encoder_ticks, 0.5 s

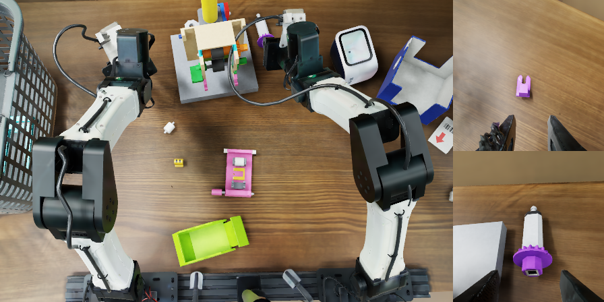R joints 16 126 80 13 0 12, 568 -87 85, 80 23 -55, 16 -97 -17, 47. L joints -6 113 72 -6 -23 -28, 511 271 103, 67 33 -66, 49 -87 7, 24. Camera 44 41 903, 29 0 -96, -2 -100 0
2235,3478,2953,2195,2049,2180,47,1984,3336,2868,1985,1784,1730,24

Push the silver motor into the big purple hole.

2247,3501,2951,2200,2065,2192,48,2010,3413,2923,1983,1806,1781,24
